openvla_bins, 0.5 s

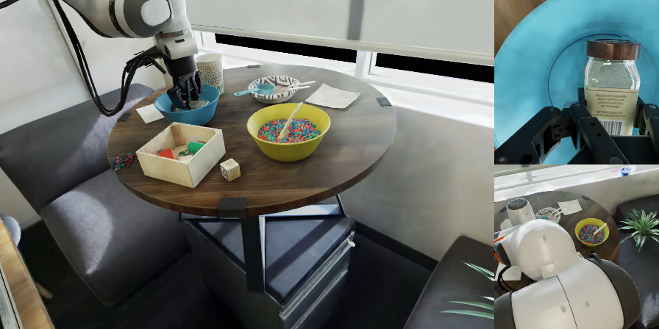R -152 -148 818, 11 79 60, 35 -60 72, 42. Camera 379, -10 -80 -60

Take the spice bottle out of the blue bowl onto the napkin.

118 77 87 128 128 129 6
